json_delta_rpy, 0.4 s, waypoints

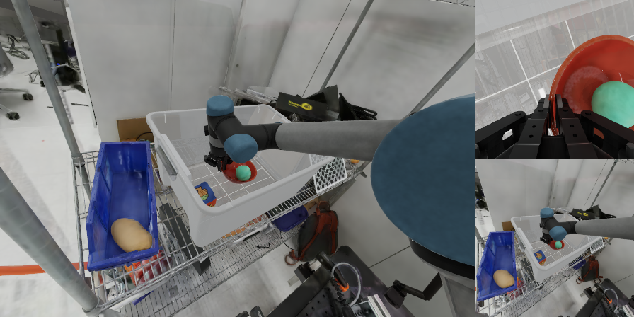R 784 15 71, 5 -28 -96, -29 -92 26, 5. Camera 370 371 571, 55 -56 -62, -53 -81 26

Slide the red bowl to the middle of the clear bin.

{"arm": {"position": {"x": -17.6, "y": 19.8, "z": -1.9}, "rotation": {"roll": -0.1, "pitch": -0.1, "yaw": 0.0}, "grip": 0.00}}
